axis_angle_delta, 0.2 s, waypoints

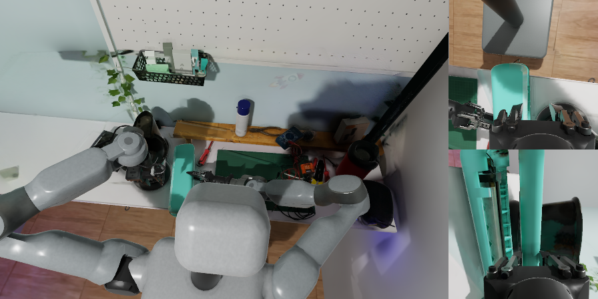R 434 135 85, 25 95 -18, -2 19 98, 29. L 311 231 220, 9 -5 -99, -11 99 -6, 47. Camera -114 -40 1119, 56 3 -83, 9 -100 2

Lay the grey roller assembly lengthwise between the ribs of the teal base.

right position: 0.1 0.1 -0.3; rotation: -0.63 -0.78 -0.02 0.4; gripper: 0.0
left position: 0.0 0.0 0.0; rotation: 0.95 -0.28 0.10 0.1; gripper: 4.7
